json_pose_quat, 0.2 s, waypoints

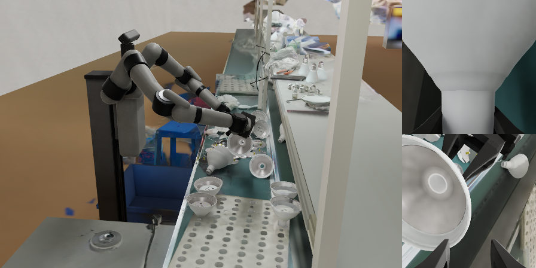R 510 -59 283, 8 83 -55, 37 49 79, 29. L 505 48 185, 40 -82 -40, -74 -3 -67, 31. Camera 482 -1755 879, -9 93 -34, 100 10 0
{"right": {"position": [0.510, -0.059, 0.283], "rotation": [0.052, -0.185, -0.860, -0.472], "gripper": 0.029}, "left": {"position": [0.505, 0.048, 0.185], "rotation": [0.080, 0.472, -0.691, 0.541], "gripper": 0.031}}

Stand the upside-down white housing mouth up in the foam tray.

{"right": {"position": [0.502, -0.035, 0.273], "rotation": [0.039, -0.194, -0.863, -0.465], "gripper": 0.030}, "left": {"rotation": [0.081, 0.471, -0.691, 0.542], "gripper": 0.000}}
